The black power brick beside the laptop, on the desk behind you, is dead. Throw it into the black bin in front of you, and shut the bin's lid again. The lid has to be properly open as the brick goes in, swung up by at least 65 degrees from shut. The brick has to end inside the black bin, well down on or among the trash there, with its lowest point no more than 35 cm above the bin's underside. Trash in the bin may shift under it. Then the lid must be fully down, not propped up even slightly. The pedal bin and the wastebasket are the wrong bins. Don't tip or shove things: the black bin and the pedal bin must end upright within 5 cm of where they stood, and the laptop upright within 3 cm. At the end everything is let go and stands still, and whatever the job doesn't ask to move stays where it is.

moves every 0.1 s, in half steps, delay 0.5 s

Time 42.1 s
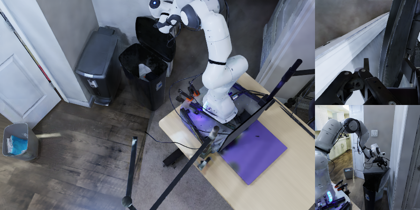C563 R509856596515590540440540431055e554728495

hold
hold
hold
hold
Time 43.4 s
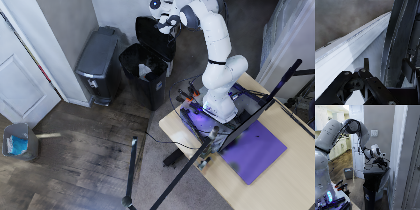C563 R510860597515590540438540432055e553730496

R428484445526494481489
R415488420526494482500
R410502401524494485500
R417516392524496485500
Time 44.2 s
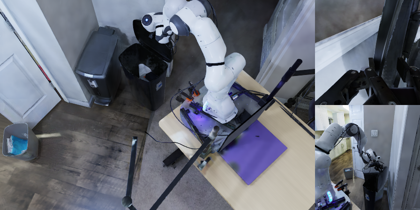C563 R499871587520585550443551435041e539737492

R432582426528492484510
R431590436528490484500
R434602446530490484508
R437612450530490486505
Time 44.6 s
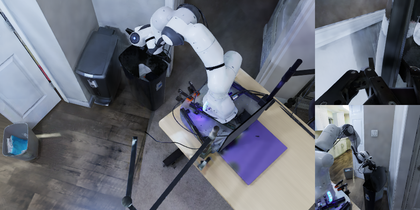C563 R484876569523578559448561440042e528740480

R442616459528490486515
R447618467528490486511
R454612476524490487519
R457608481523492489510
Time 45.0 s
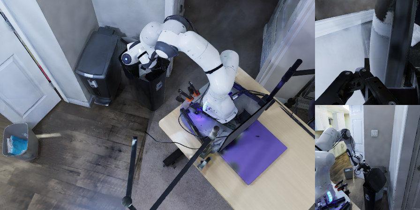C563 R474888553525569568454570445053e517750470

R464600489517496492517
R469596494512498496508
R476590499506502497509
R484586504
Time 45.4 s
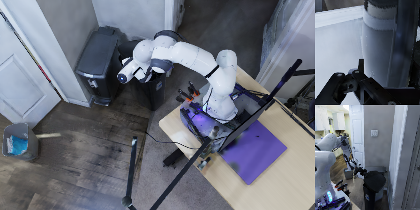C563 R467904544526558577462579453069e509768463

R491576505
R495570507
R493562505
R490554501
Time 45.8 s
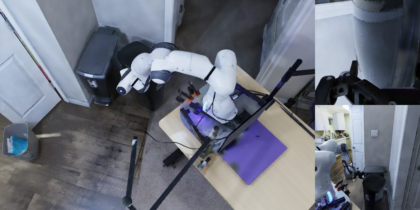C563 R462918539524552582467584457087e507786459

R469520480499504496500
R452490458497504496500
R431446432497504494500
R416412414497504494500
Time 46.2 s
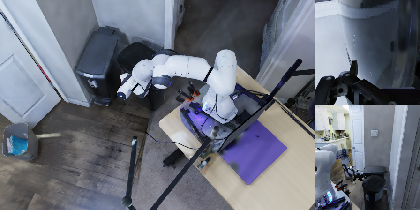C563 R460929538524550583466584458088e509799459

R441422433497504492500
R471446459497504492500
R502474488497506490500
R523494505495506491500
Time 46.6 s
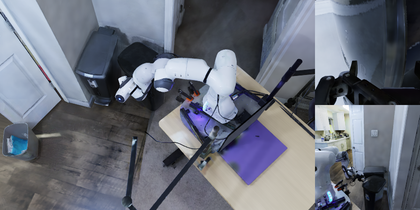C563 R455932535523550583465584459088e510805458

R527500509495506491500
R525500507495506491500
R519500504495506493500
R510498499495504495500
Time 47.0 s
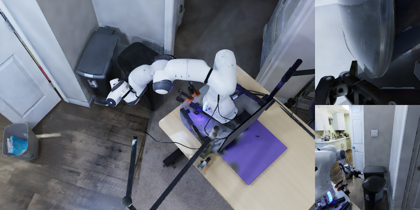C563 R443922524522550584464584459088e508802453

R501496496
R497494496
R496494497
R498496498
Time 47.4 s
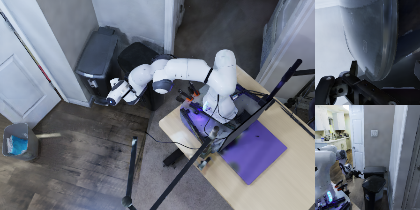C563 R445922525524550583466585460088e508801454

hold
hold
hold
hold
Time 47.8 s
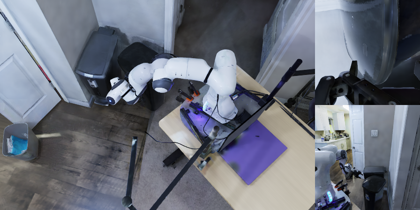C563 R446922525526551582467585458088e509801455

hold
hold
hold
hold
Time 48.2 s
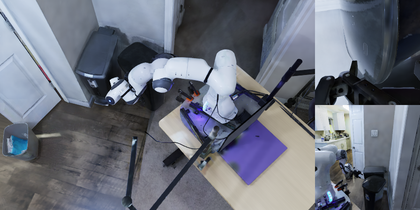C563 R446922525526551582467585458088e508800454

hold
hold
hold
hold
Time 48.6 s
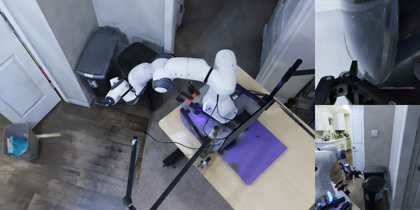C563 R446922525527551582467585458088e508800454

hold
hold
hold
hold
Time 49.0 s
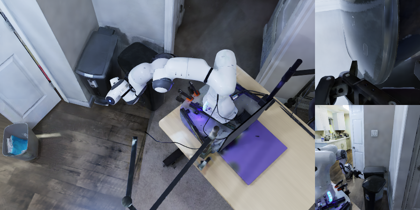C563 R446922525527551582467585458088e508800454

done
